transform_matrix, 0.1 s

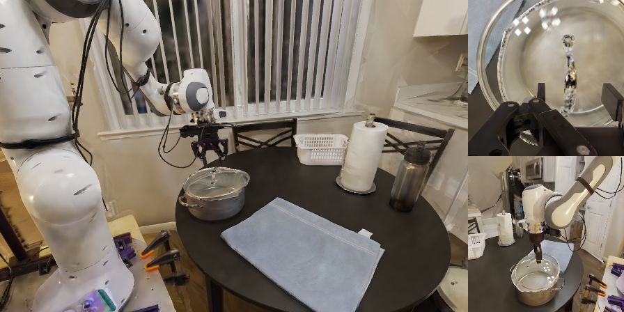R 440 201 197, 5 -13 -99, -70 71 -13, 62. Camera 75 -513 610, 49 76 -43, 83 -55 -3
matrix: -0.716 -0.696 0.053 0.440 -0.696 0.706 -0.132 0.201 0.054 -0.131 -0.990 0.197; gripper: 0.062

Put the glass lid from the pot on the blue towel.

matrix: -0.723 -0.686 0.080 0.444 -0.690 0.712 -0.133 0.205 0.034 -0.152 -0.988 0.196; gripper: 0.088
